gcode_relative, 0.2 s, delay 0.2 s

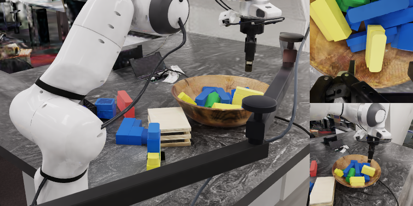R 724 -131 176, 0 1 -100, 94 35 1, 77. Camera -504 -577 558, 77 51 -37, 55 -83 -1

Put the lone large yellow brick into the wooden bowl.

G91 G1 X0.1 Y0.1 Z-0.1 A-0.1 B-0.1 C0.1 S88.2
